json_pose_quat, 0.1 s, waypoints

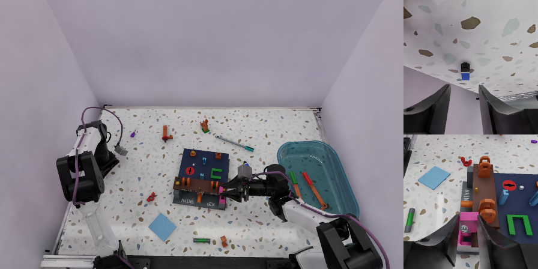R 245 -53 149, 10 99 -13, 99 -10 3, 23. L 332 462 49, -23 15 -96, -57 -82 1, 39. Camera -94 14 996, 56 1 -83, 1 -100 -1
{"right": {"position": [0.245, -0.053, 0.149], "rotation": [0.437, -0.550, -0.510, -0.496], "gripper": 0.023}, "left": {"position": [0.332, 0.462, 0.049], "rotation": [0.037, -0.946, 0.295, 0.131], "gripper": 0.039}}

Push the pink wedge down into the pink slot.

{"right": {"position": [0.246, -0.052, 0.147], "rotation": [0.435, -0.575, -0.501, -0.479], "gripper": 0.000}, "left": {"position": [0.332, 0.462, 0.048], "rotation": [0.036, -0.947, 0.292, 0.132], "gripper": 0.040}}
